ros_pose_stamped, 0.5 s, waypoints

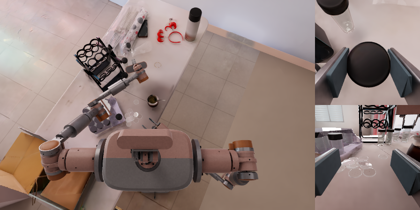R 269 43 94, 69 73 -5, 73 -69 0, 61. L 688 143 116, 51 18 -84, 34 -94 0, 44. Camera -43 -42 1355, 33 1 -94, 1 -100 -1
right_pose: {position: {x: 0.2687, y: 0.0430, z: 0.0937}, orientation: {x: -0.665, y: -0.285, z: -0.634, w: 0.275}}
right_gripper: {position: 0.0614}
left_pose: {position: {x: 0.6877, y: 0.1426, z: 0.1164}, orientation: {x: -0.945, y: -0.165, z: -0.278, w: 0.048}}
left_gripper: {position: 0.0438}

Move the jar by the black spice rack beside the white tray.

right_pose: {position: {x: 0.2688, y: 0.0429, z: 0.0937}, orientation: {x: -0.665, y: -0.285, z: -0.634, w: 0.275}}
right_gripper: {position: 0.0594}
left_pose: {position: {x: 0.6172, y: 0.1317, z: 0.1578}, orientation: {x: -0.958, y: -0.051, z: -0.283, w: 0.012}}
left_gripper: {position: 0.0000}
